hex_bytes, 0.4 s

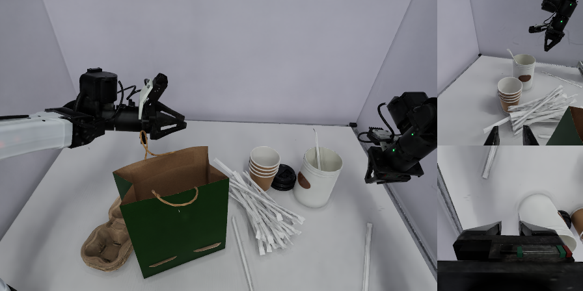R 396 495 453, -5 97 25, -100 -5 2, 24. L -79 387 525, 95 21 22, 22 0 -97, 22. Camera 676, 2 66 75, 100 -3 0

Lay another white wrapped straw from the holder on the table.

62996681E77861B685BC5800800800800800800C21
